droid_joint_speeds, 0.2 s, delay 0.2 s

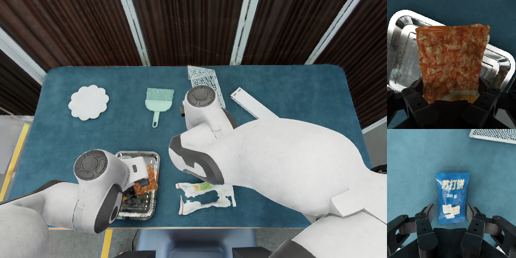R joints 20 19 4 -132 -4 150 -35, 478 -40 60, -1 -1 -100, 29 -96 1, 54. L joints -24 -4 17 -169 5 165 15, 322 204 58, -1 0 -100, -95 -31 1, 80. Camera 216 -15 849, 36 0 -93, -3 -100 -1

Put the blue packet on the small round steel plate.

[-0.02, 0.09, -0.01, 0.00, -0.01, 0.09, -0.02, 0.12, 0.01, 0.00, -0.01, 0.00, 0.00, 0.01, 0.00, 0.52]
